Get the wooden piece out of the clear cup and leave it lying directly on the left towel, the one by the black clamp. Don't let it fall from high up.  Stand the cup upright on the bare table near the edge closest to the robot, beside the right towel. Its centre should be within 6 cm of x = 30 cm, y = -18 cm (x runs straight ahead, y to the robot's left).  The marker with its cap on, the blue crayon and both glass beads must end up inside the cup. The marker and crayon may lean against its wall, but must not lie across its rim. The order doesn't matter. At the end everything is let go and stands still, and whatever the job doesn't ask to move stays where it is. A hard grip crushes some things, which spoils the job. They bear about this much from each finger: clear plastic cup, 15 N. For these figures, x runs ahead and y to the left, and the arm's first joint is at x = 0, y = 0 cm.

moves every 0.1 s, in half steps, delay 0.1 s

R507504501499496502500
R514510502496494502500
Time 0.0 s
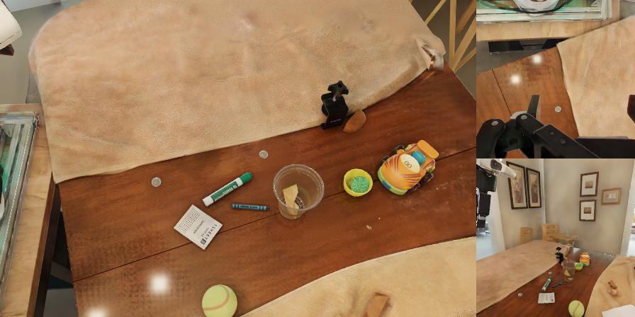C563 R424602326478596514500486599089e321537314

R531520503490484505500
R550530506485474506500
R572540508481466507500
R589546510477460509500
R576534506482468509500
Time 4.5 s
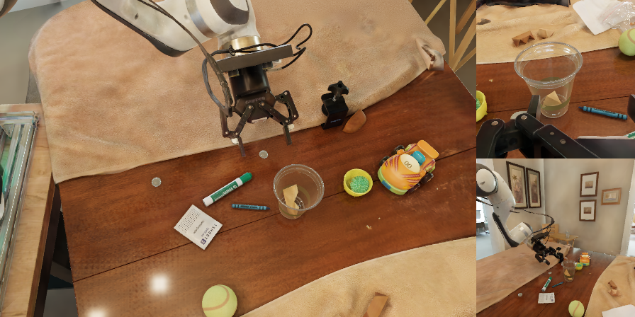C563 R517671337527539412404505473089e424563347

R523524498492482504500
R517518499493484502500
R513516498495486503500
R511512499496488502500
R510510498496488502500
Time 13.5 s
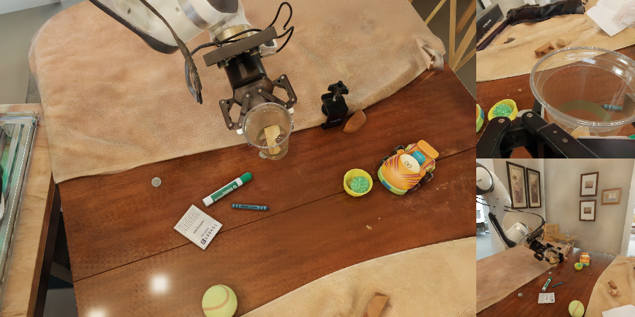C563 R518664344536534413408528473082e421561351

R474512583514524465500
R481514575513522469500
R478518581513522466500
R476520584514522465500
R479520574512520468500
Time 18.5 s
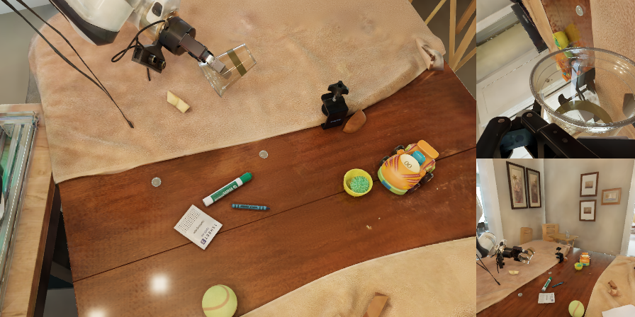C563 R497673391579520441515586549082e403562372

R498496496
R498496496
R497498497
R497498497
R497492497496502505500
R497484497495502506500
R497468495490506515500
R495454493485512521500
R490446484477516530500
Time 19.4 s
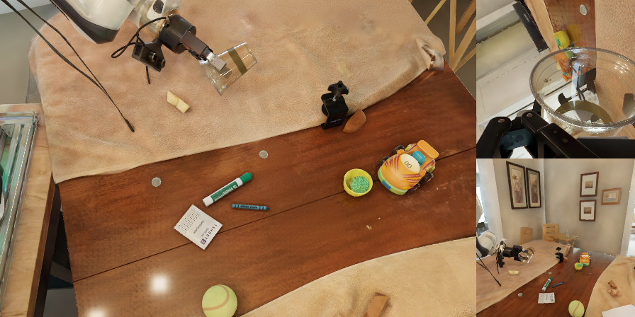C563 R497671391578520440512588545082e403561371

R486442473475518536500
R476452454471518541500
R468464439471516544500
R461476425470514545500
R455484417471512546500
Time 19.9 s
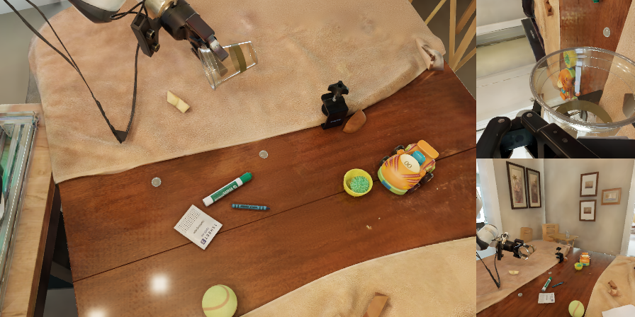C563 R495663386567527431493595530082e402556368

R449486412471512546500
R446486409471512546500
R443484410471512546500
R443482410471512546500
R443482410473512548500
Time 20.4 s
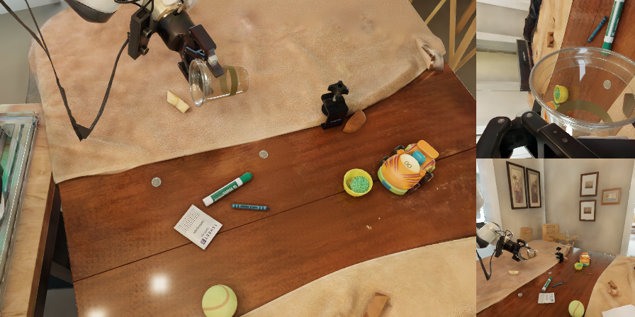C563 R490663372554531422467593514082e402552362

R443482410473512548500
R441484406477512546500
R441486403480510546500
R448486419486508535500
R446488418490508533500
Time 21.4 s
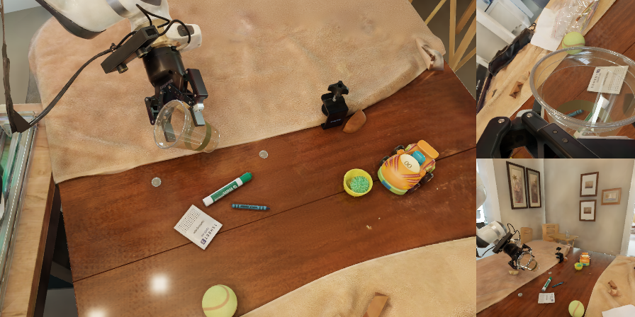C563 R476662341530533411426567501082e402544351

R444502408502508535500
R443502407500508537500
R444502408502506535500
R444502408502508535500
R443502410502508535500
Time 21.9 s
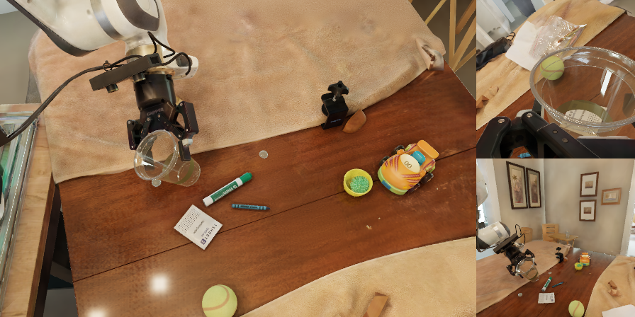C563 R468663325518536408413549502082e401541344

R444502411500508534500
R444502411500508534500
R444502411502508535500
R445502414502508535500
R446504412502508535500
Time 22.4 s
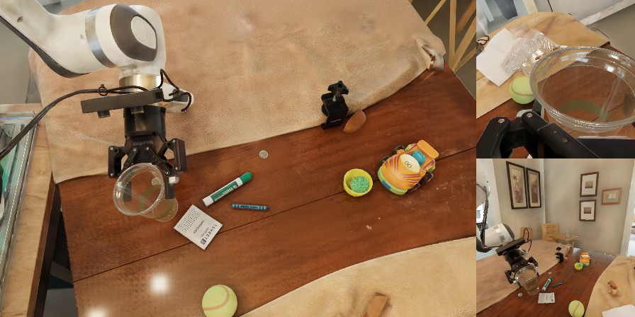C563 R460664308506536407404528505082e401539339

R446504412500508534500
R449506418500508531500
R452516420501506527500
R455524420501504524500
R466524435501502517500
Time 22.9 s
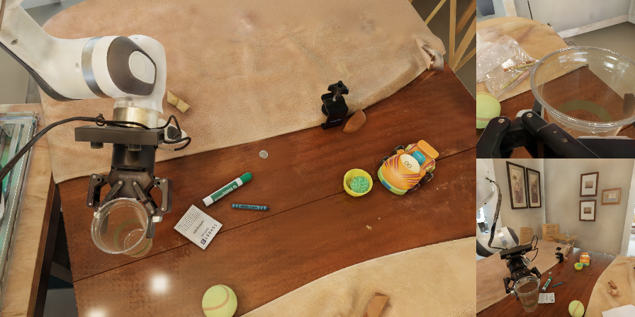C563 R452666292493535406401507510082e402538334

R473536443501500511500
R478542452500500506500
R480546459
R486534470
R488534477
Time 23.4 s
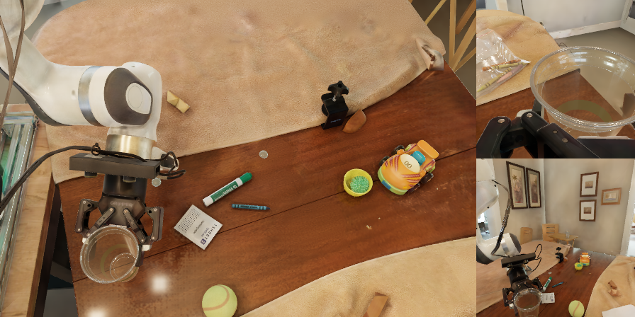C563 R447672283490535407401499510082e405540332

R491532479
R493530481
R493528481
R493524484
R494524485
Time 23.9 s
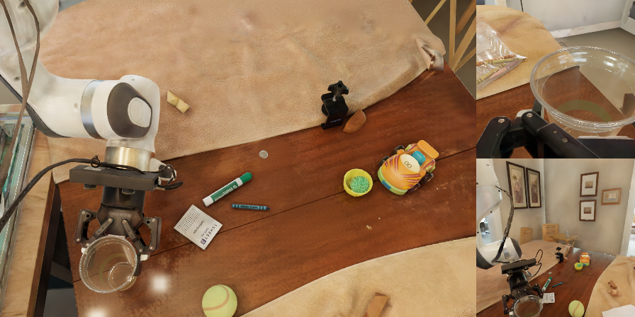C563 R446676280490534407401498510082e409542333

R496524489
R498524490
R499520492
R502518491
R504514493
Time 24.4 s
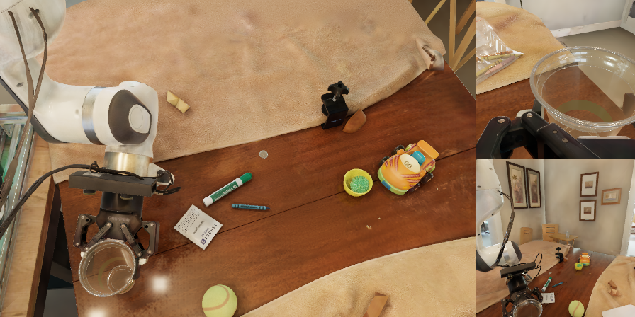C563 R445679279490534407401498510082e411544333

R504512493
R505508494
R505508494
R505508494500500497507
R505508494500500497507
R505508494
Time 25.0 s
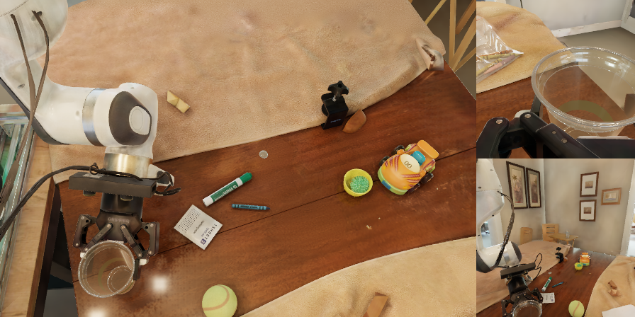C563 R445680279490534407400499510087e411544333

R503506497
R503504500
hold
hold
hold
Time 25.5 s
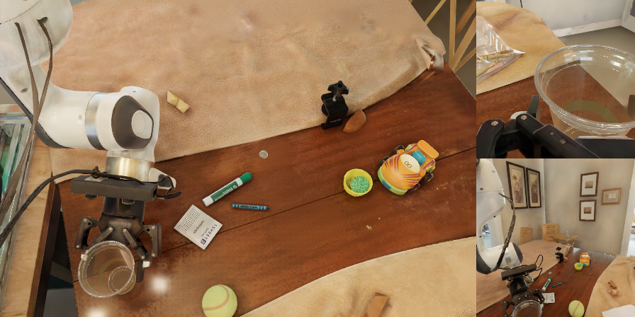C563 R445681278490534407401500510089e413545333

hold
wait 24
R498498506
R498498512
R500494531
R500488547
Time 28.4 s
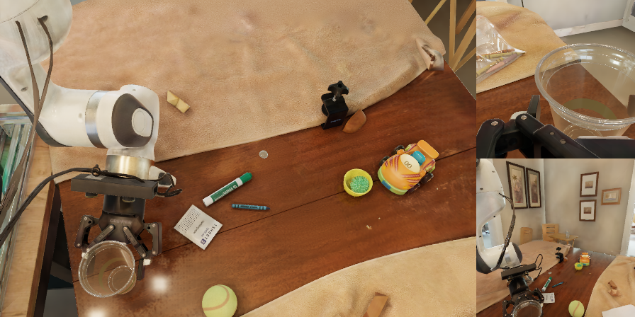C563 R446681280491534406400500509089e412545334

R500476568
R504464582
R506466573
R509458579506504500500
R508452583510504501500
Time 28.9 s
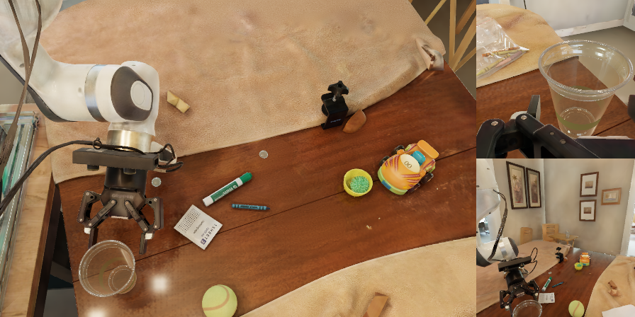C563 R446676291492534406400501509089e408542335

R511454586521504500500
R513458584533504499500
R513470577542504496500
R516484571551506496500
R514498567558504494500
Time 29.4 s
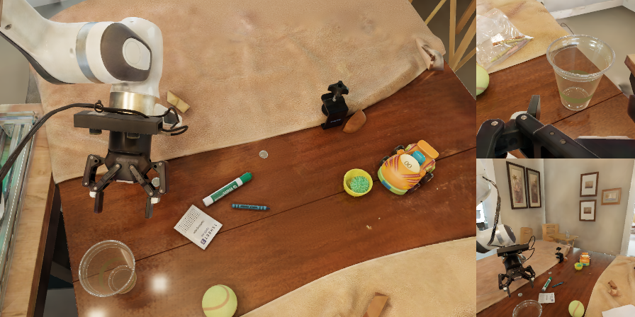C563 R450668305491547412401502511089e398536333

R509504563560504494500
R506512558562504495460
R503518555562504495460
R504524551562502492461
R505530546562502492472
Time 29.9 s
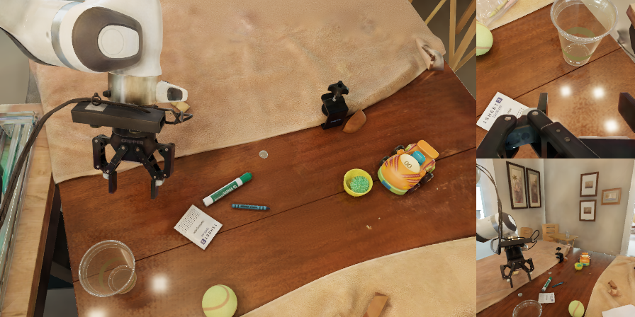C563 R453669317492576436401502514064e385530326

R505534544562504492483
R505534544560504491493
R508532543560504491500
R509532545559502489500
R511538549556502490500
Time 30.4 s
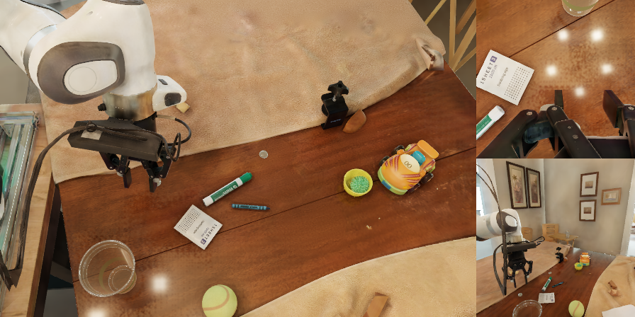C563 R454674323494593464401500517046e380528322

R514542549550502490500
R513536537539502491500
R514536530529502493500
R516536524521502494500
R517536523518500494500
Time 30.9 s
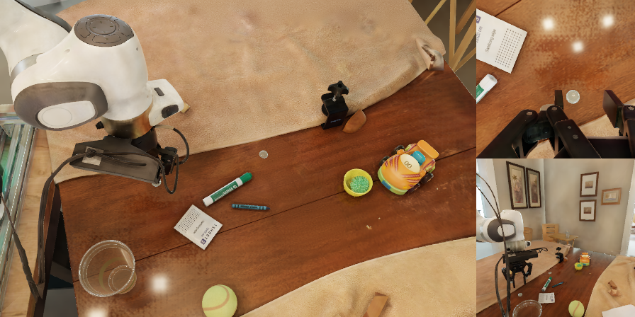C563 R455679331497599489402499518046e380528320

R519534518515500494500
R517532517512500495500
R515528513510502495500
R514526514508502496500
R514526517508500496500
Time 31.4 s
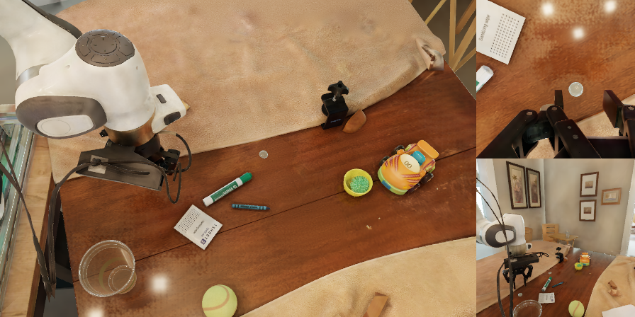C563 R456682333498600496402499519046e384529321

R516526519510500495500
R517522514507500495500
R516520509504500495500
R515516504
R515512504
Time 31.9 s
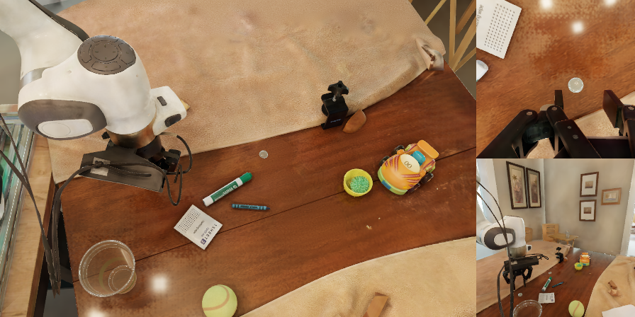C563 R456684335498600499402498519046e386530322

R516512503
R516510503
R513510503
R509508502
R507504504
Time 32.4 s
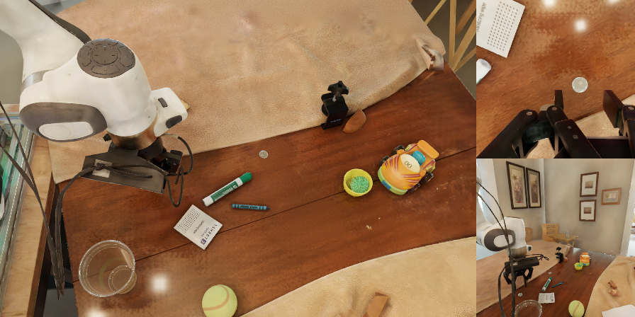C563 R457686335500600500402500519046e388530323

R506502502
R504498501
hold
hold
hold
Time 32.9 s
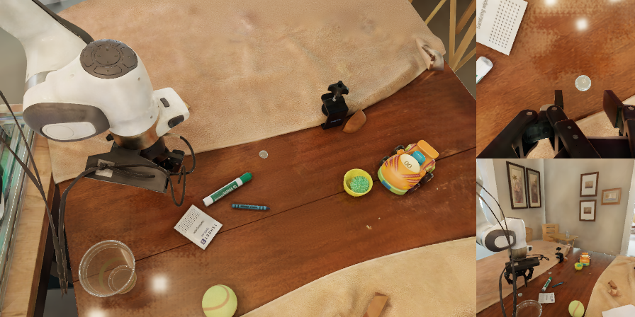C563 R458686336500600500402500519046e389531323

hold
hold
hold
hold
R497504500500500500488
R494508500500500500488
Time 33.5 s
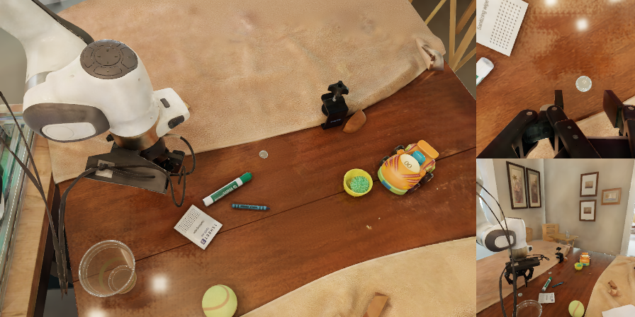C563 R458686335500600500402500519045e389531323

R494514500500500500492
R493520499
R493520499
R493522499
R492522501
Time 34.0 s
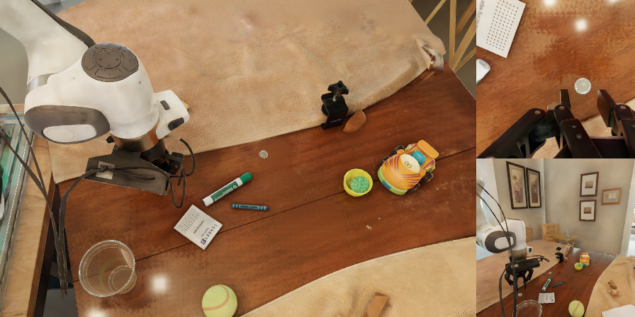C563 R458688335500600499402500519035e390531324

R492522501
R492522501
R490522502
R492520504
R492522504
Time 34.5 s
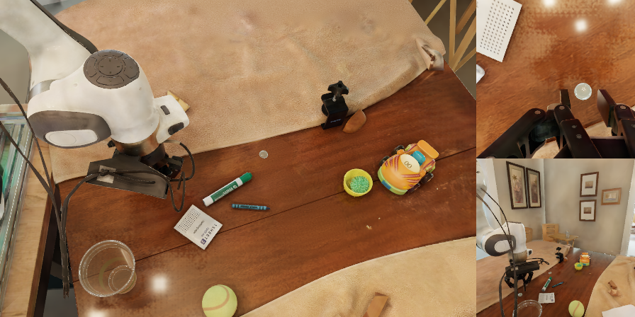C563 R457691335499600499402500519035e393532324

R493522505
R493522505
R495520506
R495520506
R498518506
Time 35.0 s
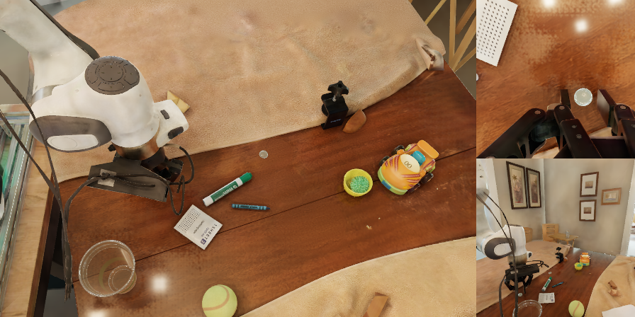C563 R457694335500600499402500519035e396534325

R498516506
R500516506
R500514506
R502514507
R503512505
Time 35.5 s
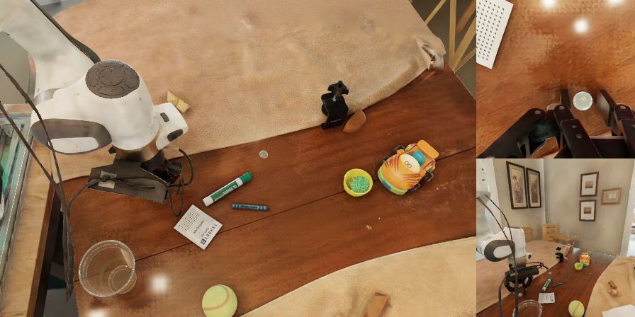C563 R456696335500600499402500519035e398535326

R503510505
R503510505
R503510505503500500466
R503512505503500500466
R502512504503500500469
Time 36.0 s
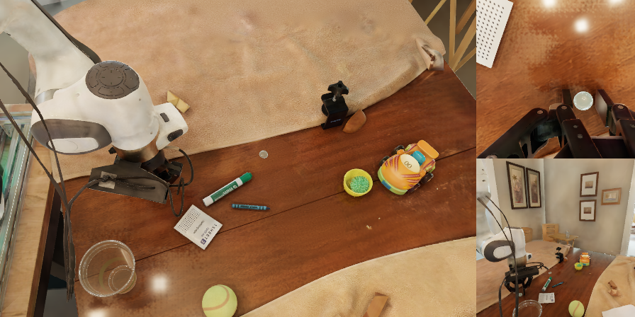C563 R456696335500600500402500519026e398535326

R502514501500502500480
R500514500500502500482
R500514500500500500482
R500500500500500500482
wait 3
R500492500
R500484500
R500460494
R496436489500502500490
R489406470499508502490
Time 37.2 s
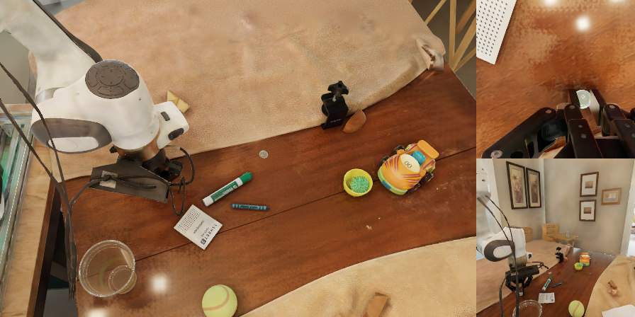C563 R457695336501600500402501519019e397534325

R480384449499512502490
R469374419499522502490
R456374397499528502490
R445382380499534502490
R440392373500536500490
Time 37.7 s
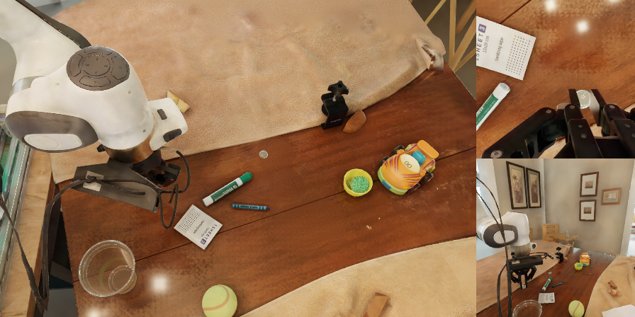C563 R458678324500600500404500528019e379528319

R441412384500534500490
R445430398500530500490
R450446416499526502490
R452464420499522502490
R455476417499520504490
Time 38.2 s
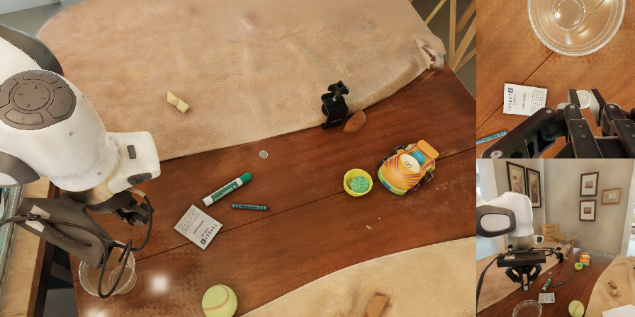C563 R453664303501600500411501545019e360526313

R459486428499516504490
R460502427499512504490
R463516426500510503490
R465536436500506503490
R472552450
